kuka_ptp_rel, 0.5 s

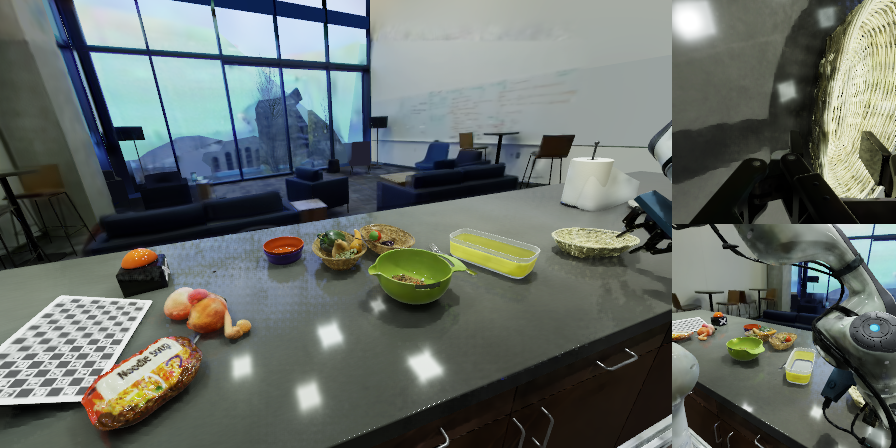R joints 5 5 -56 -141 81 154 -21, 363 -414 69, 58 -13 -80, 79 -16 60, 48. Camera -15 595 430, 89 -30 -34, -34 -94 -6

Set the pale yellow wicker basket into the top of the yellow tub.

PTP_REL {A1 -0.43, A2 4.45, A3 0.82, A4 1.79, A5 4.36, A6 -2.32, A7 -1.94}
GRIP(48.3)
